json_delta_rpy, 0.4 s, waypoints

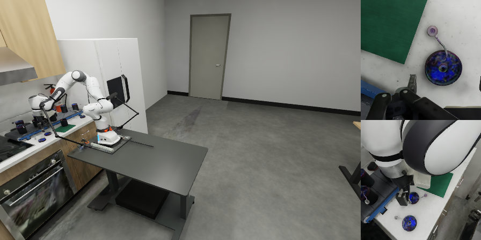R 504 224 234, 0 0 -100, -50 87 0, 83. Camera -1264 1089 1081, 33 -83 -45, -93 -37 0

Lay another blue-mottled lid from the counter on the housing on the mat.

{"arm": {"position": {"x": -0.8, "y": 0.8, "z": -41.9}, "rotation": {"roll": 0.1, "pitch": -0.2, "yaw": 0.5}}}
